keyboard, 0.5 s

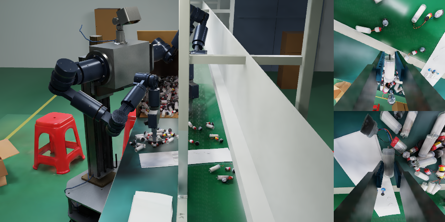R -64 759 1679, 0 100 1, 8 -1 100, 18. L 130 686 1922, 3 100 0, 38 -1 -92, 19. Camera 842, 0 34 94, 100 0 0

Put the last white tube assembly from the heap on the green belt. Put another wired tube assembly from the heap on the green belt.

R> x8 L> d121 f63 s1 i2 e17 l15 x14
